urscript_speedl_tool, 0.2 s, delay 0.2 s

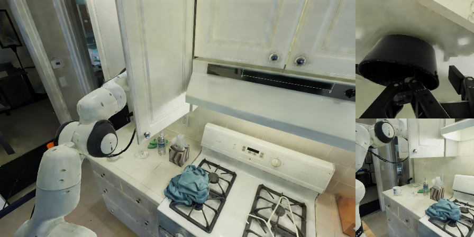R -80 453 1040, 20 77 61, -98 16 12, 40. Camera 956, 0 54 84, 100 0 0

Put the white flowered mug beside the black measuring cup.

speedl(in_tool([-0.015, -0.015, -0.130, 0.00, -0.02, 0.01]), a=5)
rq_move(133)
